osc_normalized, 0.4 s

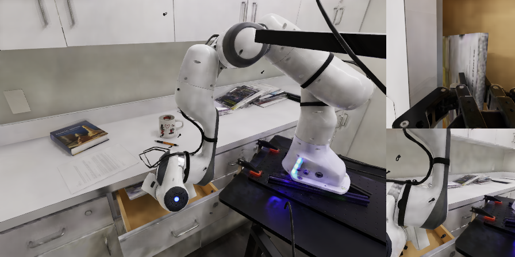R 469 321 -72, 69 -43 -58, -55 22 -81, 22. Camera -49 747 555, 55 -69 -47, -78 -62 0

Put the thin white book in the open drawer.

[0.007, -0.001, -0.046, 0.002, 0.021, -0.005, 1.00]
